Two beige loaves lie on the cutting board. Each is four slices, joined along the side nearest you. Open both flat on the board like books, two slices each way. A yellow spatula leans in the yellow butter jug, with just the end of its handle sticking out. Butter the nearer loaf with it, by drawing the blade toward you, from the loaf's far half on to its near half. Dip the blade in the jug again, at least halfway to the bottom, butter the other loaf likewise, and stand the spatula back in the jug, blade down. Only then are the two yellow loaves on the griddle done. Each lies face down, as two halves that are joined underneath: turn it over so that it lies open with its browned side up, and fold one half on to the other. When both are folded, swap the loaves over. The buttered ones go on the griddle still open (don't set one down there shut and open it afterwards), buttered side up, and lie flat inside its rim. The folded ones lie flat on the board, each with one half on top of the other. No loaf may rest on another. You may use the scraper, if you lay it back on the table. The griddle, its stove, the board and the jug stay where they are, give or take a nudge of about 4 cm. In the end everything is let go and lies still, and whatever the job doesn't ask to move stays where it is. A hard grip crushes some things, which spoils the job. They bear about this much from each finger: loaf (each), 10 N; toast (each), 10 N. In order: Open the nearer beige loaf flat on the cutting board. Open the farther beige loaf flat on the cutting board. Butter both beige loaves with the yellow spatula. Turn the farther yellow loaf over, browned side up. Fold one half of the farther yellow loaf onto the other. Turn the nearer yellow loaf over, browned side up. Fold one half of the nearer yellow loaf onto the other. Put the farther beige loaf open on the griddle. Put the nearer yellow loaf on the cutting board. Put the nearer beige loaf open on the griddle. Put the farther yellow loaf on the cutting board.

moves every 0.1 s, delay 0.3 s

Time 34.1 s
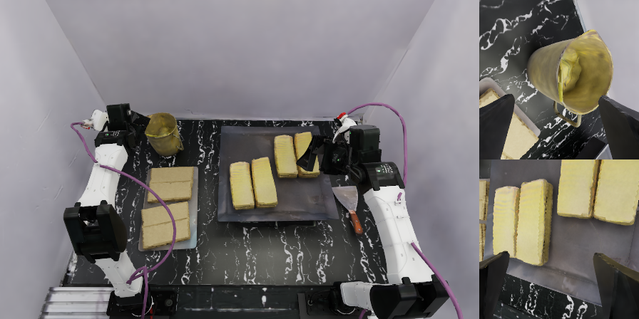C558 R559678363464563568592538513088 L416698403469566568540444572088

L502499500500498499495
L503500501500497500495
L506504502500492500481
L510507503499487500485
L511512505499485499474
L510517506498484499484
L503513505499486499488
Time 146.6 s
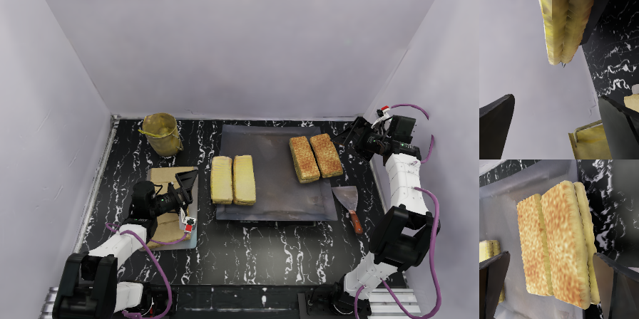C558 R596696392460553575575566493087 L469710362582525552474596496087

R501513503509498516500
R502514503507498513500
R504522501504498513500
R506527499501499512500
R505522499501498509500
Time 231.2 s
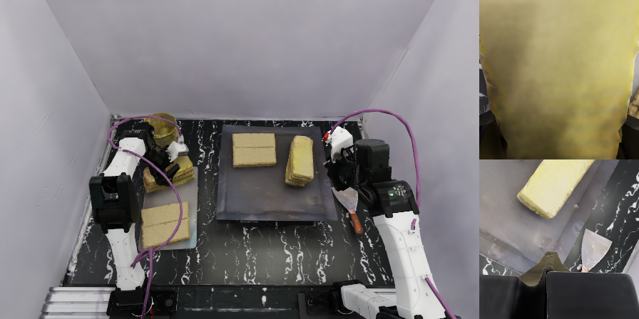C558 R569673352477565572587481545000 L440739380546588508544485412067

L509501488494500493517
L509501487494500494500
L508501487494500495500
L507501487493500495500
L506502487493500495500
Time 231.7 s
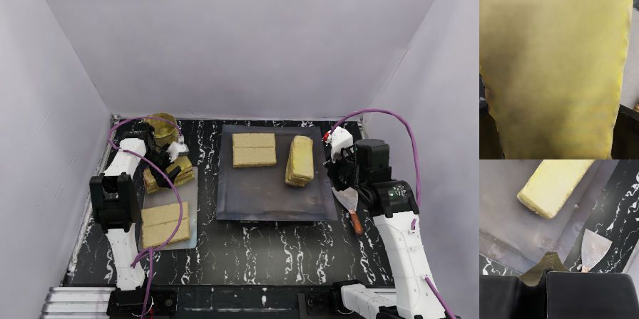C558 R569673352477565572587481545000 L440739380547588509544485411088

L505502489494500496500
L503502492496500498500
L501501493497500499500
L501501494497500500500
L501501494
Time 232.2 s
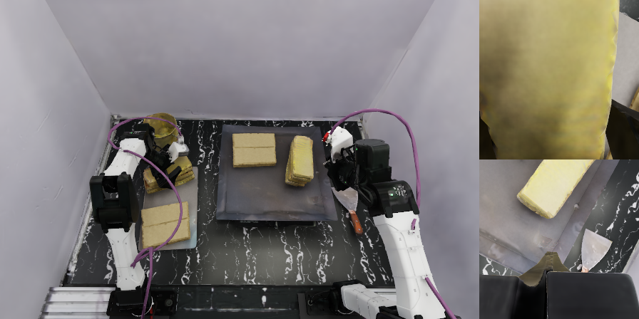C558 R569673352477565572587481545000 L442739379551586507543482412088

L501502495
L500501498
hold
hold
L500501499
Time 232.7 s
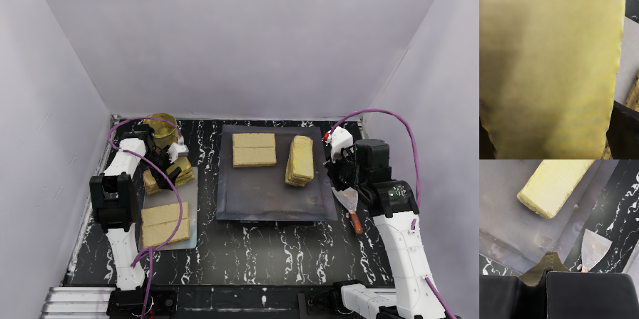C558 R569673352477565572587481545000 L442739378551586505543480412088

L500500499
L499497498499500499500
L497494498499500498500
L495487498500500496500
L492481499501500495500
L489472501503500493500
L487463505506500492500
R493501499 L485457508508500492500
R486502497 L485454509510500492500
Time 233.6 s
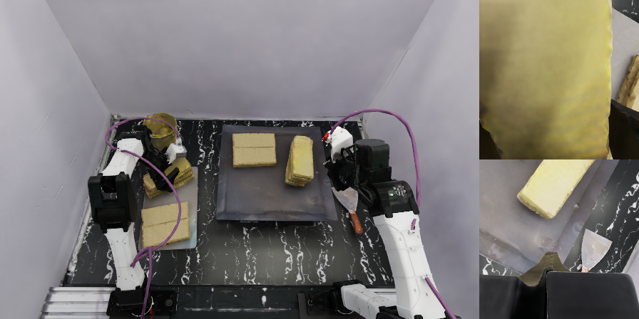C558 R569673352477565572587481545000 L440738375554584502543474414088

R473504494501500499500 L486455509512500493500
R462506492 L488457509513500494500
R464507491501501499500 L490460509513501496500
R466510491 L491455509516501498500
R468510492501504499500 L492451509519501500500
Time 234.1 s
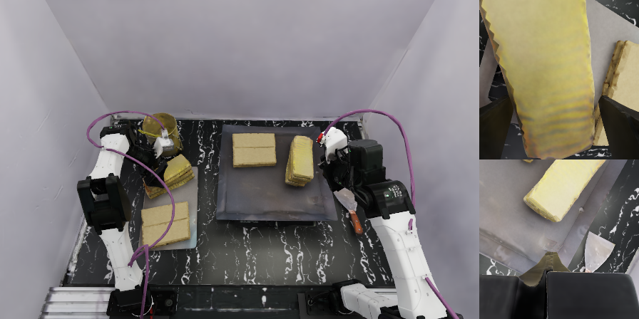C558 R561673351474564572585479548000 L435728375562578505543471415088

R464512491501504499500 L492448507520501501500
R474512495500504499500 L493452507519501501500
R475513496500505498500 L494456502517499500500
R473513496500506498500 L494461498515497500500
R466513494501505498500 L494463494514495499500
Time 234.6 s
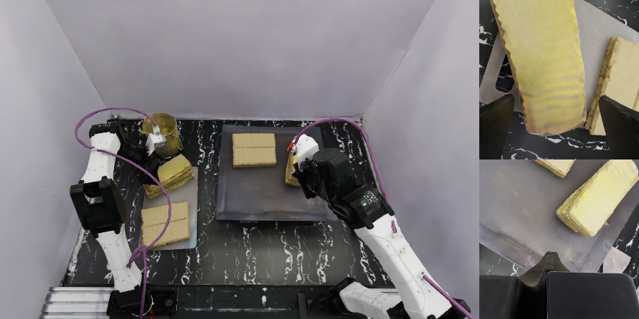C558 R544674346471563572583478552000 L432719374565576511543476413088

R472510495501504498500 L494466498514496500500
R474507497502505499500 L494470497513493498495
R473504497503505499500 L495475494510490496495
R464502495504504499500 L495480488507486493495
R470500496503503500500 L495479495508488495500
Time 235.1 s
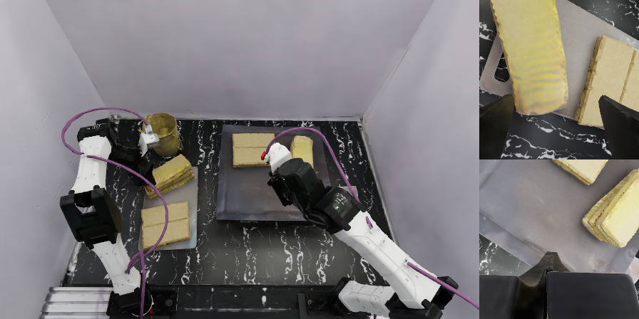C558 R532679344473564572582477552000 L431712370566573518545480413087

R471498497504504501500 L495477497509487495495
R472498497504505501500 L496477496509487495495
R464498495504504500500 L496479490507485493500
R469499495503503500500 L496479494508488495500
R471501496503503500500 L495478496508488495495
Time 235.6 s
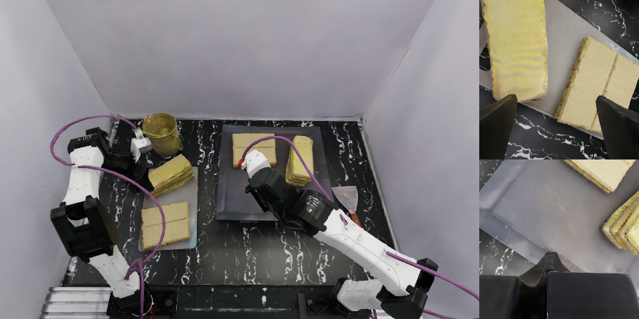C558 R520681341473564572581475552000 L431711363569569523554473420081

R472501497504504499500 L496480495508487495495
R464499494504503500500 L496482489506485493500
R471499494504503499500 L495482494507488495500
R473502494503503499500 L495480495507488495495
R474502495503504498500 L495481495507488495495
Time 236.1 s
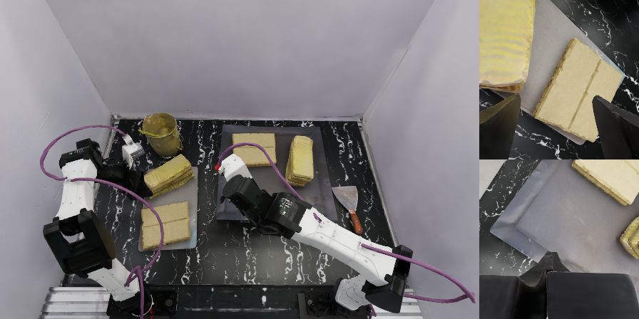C558 R503683339472562574581474553000 L430710354571563532564463432075

R467501494503503498500 L495484488505486494500
R475503494503503497500 L495483492506488496500
R477509494502503496500 L495482493507488496495
R478511496502503495500 L495484492507488495495
R470510496503503496500 L494487488505486494500
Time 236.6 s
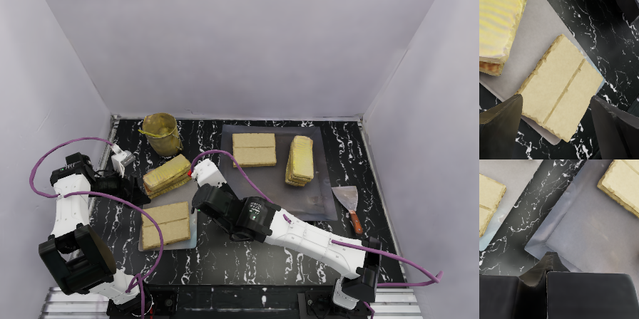C558 R489683336470560575581474553000 L429708348571559539569455443070

R478510495503502496500 L494487493506489496500
R483519498502502495500 L494488493506489496495
R486524503503502495500 L494490492506488496495
R480527509504502496500 L493493487504486494500
R484521508504502497500 L493492492505489497500
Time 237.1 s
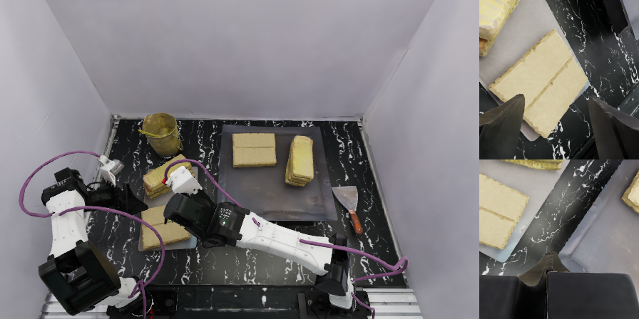C558 R475688334470559575580472554000 L429707341569554548572447455065

R484524509504501498500 L492494496506489497495
R486523510504501499500 L492500496505489496495
R484528513505500500500 L491506494504486495500
R490528511504501497500 L491502498505489498500
R495539511504500495500 L490503502505489498500
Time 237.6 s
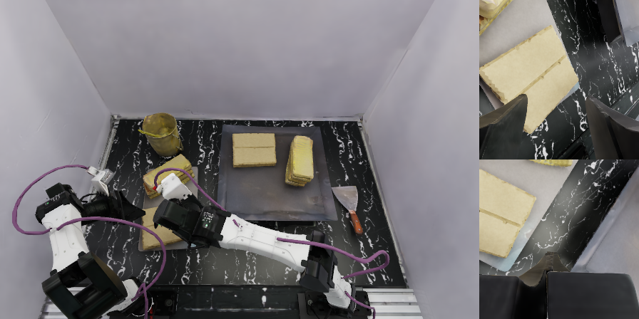C558 R468699336473560575579470553000 L427707335566550556573439468059

R497543511504500495500 L488505504506489498500
R498547512504500495500 L486511503505486496500
R499536511504500496500 L487507504505489499500
R503538511504501496500 L486507507505489500500
R508539510504501497500 L485508510506489500500
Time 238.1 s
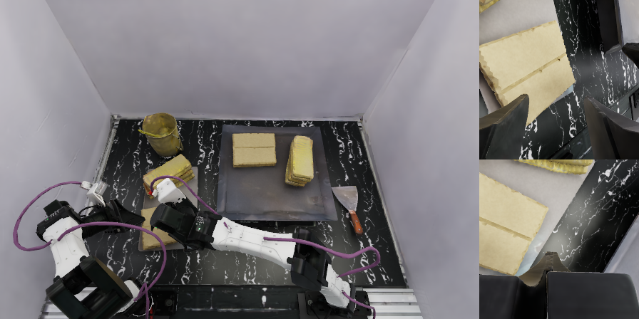C558 R463710339470558576578470554000 L426713331562546563569430483057

R510543511504501497500 L484512509505487498500
R511537511504501496500 L485509509505489499500
R508522510504502497500 L483510510505487499500
R507510509504502498500 L482512510504487499500
R507503508503502498500 L482515509503486498500
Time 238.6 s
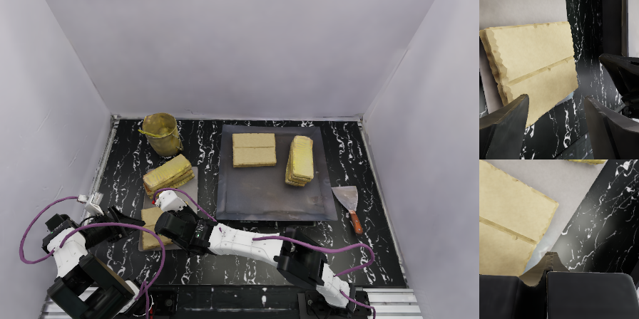C558 R462725339470558576577468555000 L425720330557543570563423496057

R510504507503502497500 L482508510504489501500
R512505506502502495500 L482505511505491502500
R513506506502502495500 L483505510505492502500
R511505505501502495500 L484506509505492501500
R509503504501502496500 L485506508504492501500
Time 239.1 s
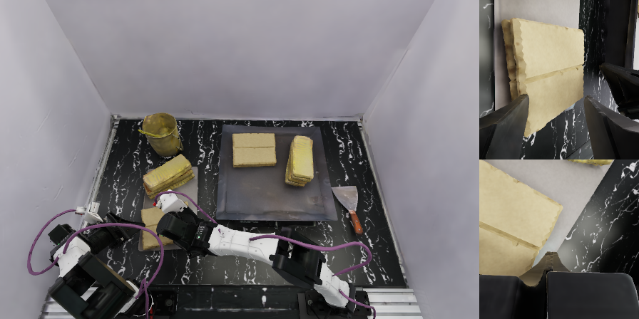C558 R461728341468556576577468555000 L422727330549542576556418508057

R505501502 L485504509505493502500
R503501500 L485503509505493503500
R502501499 L485503508505494503500
R501501498 L486501508505495503500
L486498508505496504500
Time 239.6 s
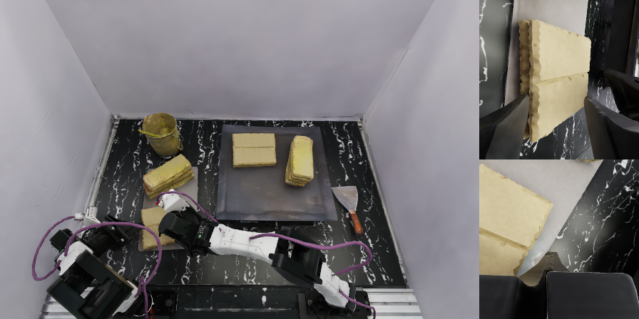C558 R464729342472556578577465553000 L421731330546541579551415514057

L488496508505498505500
L489495507505498506500
R498499499 L489495507505499506500
R498499500 L489495507506499506500
R498499500 L490495506505499506500
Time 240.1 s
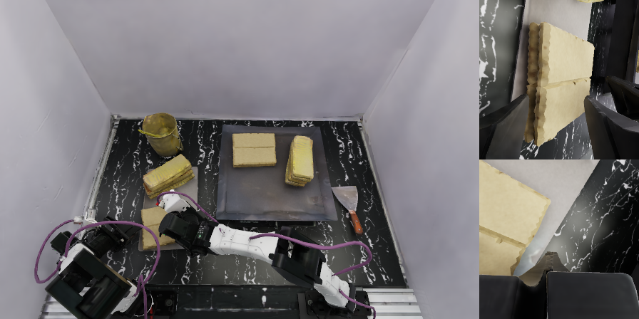C558 R465729342473557578576463553000 L420732330543540581548414517057

R498499500 L492496505504499505500
R498499500 L495497504503500504500
R498499500 L497497502502500503500
R498499500 L499498501
R498499500
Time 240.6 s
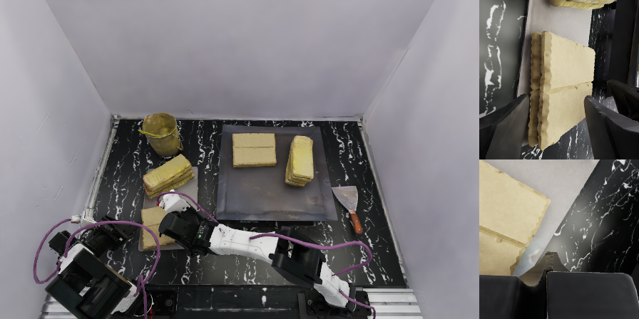C558 R465729342473557578576463553000 L418732332541539582551415515057

R498499500
R498499500
R498499500
R498503500 L501509500500501498500
R499506500 L500518500500501497500
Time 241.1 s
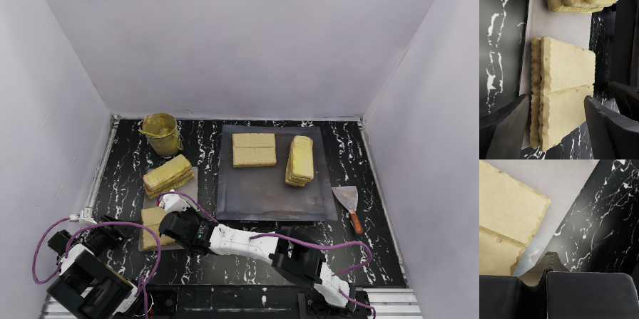C558 R465729342473557578576463553000 L417731332540539583553416513057

R499516501 L500524501500502497500
R501525501 L500527500500502497500
R502535501 L499520501
R505542501 L498514501503501502500
R501536501 L499508500503501502500
R497527501 L499505500
R492517500 L500505499
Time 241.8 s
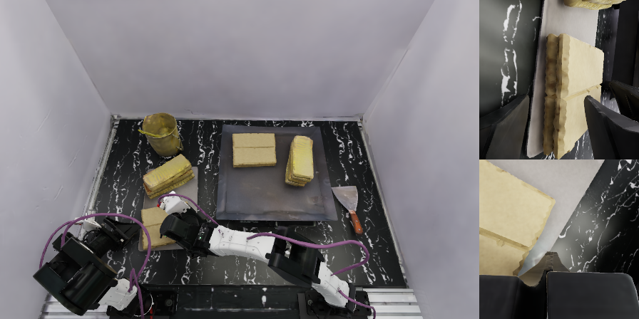C558 R464736342472556578577464553000 L417738332543537582548414514057

R489510498 L500505499
R484505497 L500505499
R480502496 L501505499
R481502495 L501505498
R483503492 L500505498
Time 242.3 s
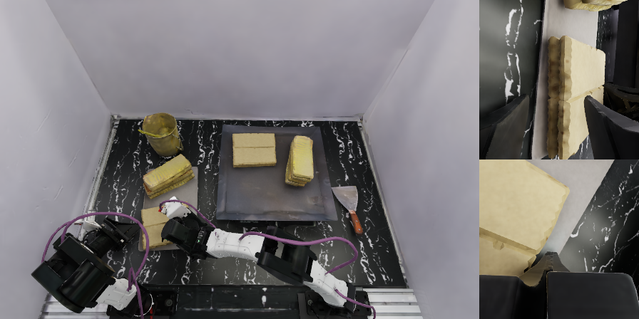C558 R462743343473556578576463553000 L417739333543535583549413511057

R486503490 L500505498
R488504488 L500504498
R488505488 L500504498497500501500
R487505488 L500504498497500501500
R487505487 L500504498497500501500
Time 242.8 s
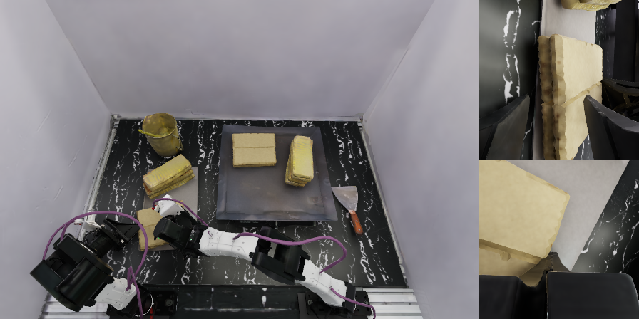C558 R458742344474555579577463551000 L417739333543534584549413510057

R487505487 L500504499497499500500
R487505487 L500504499497499500500
R489505487 L500503499497499500500
R492505488 L500503499497499500500
R494505488 L500503499497499500500
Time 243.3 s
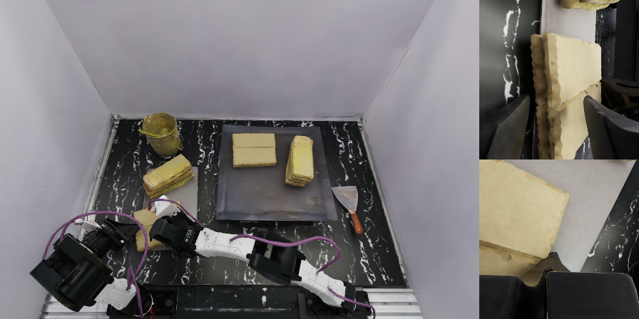C558 R455742344474555579577462551000 L417739333544534583550414509056

R495505489 L500503499497499500500
R495505489 L500503499497499500500
R495505489 L500503499497499500500
R495505489 L499503498
R495505491 L499503498
R497504494 L499503498
R497504495 L500503499
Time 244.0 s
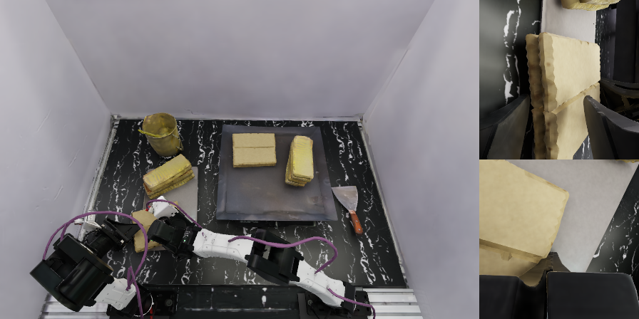C558 R453743343474555579577463551000 L417739333543534583549413510056

R497504496 L500503499
R498503496 L500503499
R498503497 L500503499
R498503497 L500503498
R498503497 L500503498
R499503498 L500503498
R499503498 L500503499
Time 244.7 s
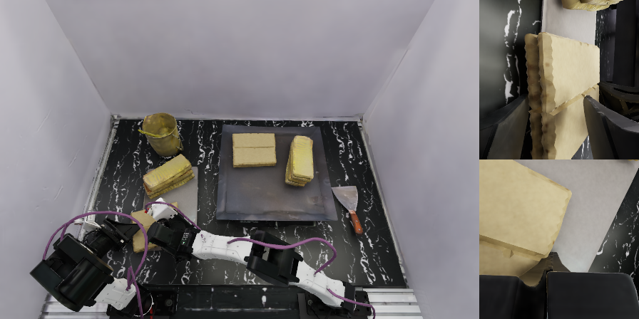C558 R453743342475555579577462551000 L417739333543534583549413510056

R499503498 L500503499
R499503498 L500503499
R499503498 L500503498
R499502498 L499503498
R499503498 L499503498
R499502498 L500503499
R499502498 L500502499
R499502498 L500503499
R497502498 L499503499
R495502497 L499503499
R495502498 L500503498
R496502498 L500503498
R496502498 L500501498499500500500
R496502498 L500499498499500499500
R496502498 L501494498500500496500
R496502498 L501490498500500494500
R496502498 L503485498501500491500
R497502498 L505480499503501489500
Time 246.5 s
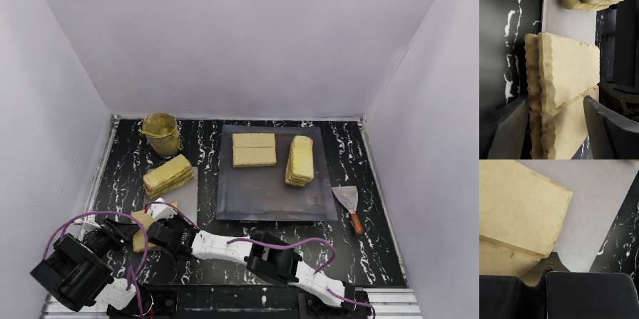C558 R453743342475555579577462551000 L417739333543534583549413510056

R498502499 L509475501505502488500
R499502499 L513471503507502486500
R499502499 L513471505508502487500
R499502499 L514468506509502487500
R500502500 L517466507510502486500
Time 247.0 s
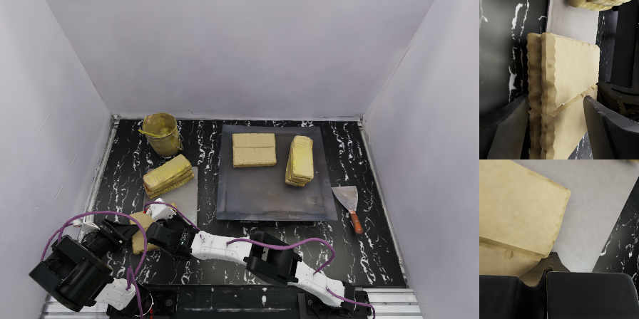C558 R452743341474556579577463552000 L416739332543537583546412516056

R500502500 L520466507511503486500
R500502500 L520466507512504485500
R500502499 L521468506512504484495
R500502500 L521470506512504483495
R500502500 L519473505512505485495
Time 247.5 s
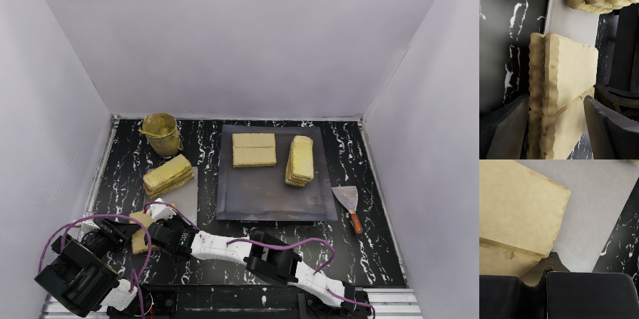C558 R452743341474556579577463552000 L417737332540539583545413519057

R500502500 L516475505513506486494
R500502500 L515475505513506486495
R500502500 L514475505513506487494
R500502500 L514473504513506487494
R500502500 L514472505513506488495
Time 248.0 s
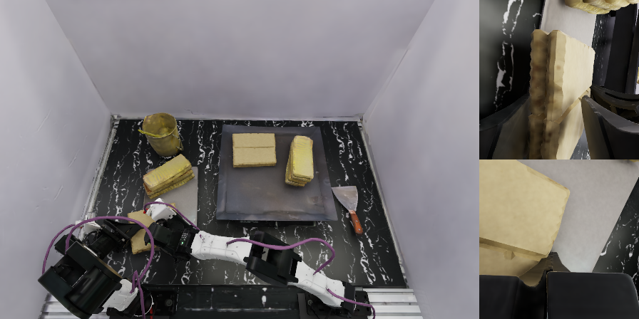C558 R452743341474556579577463552000 L419738332540538583541411521049

R500502499 L514472505513506488494
R500502499 L513472505513506488494
R500502500 L513472504514506488495
R500502500 L512474504513506489494
R500502500 L511476503512506490494
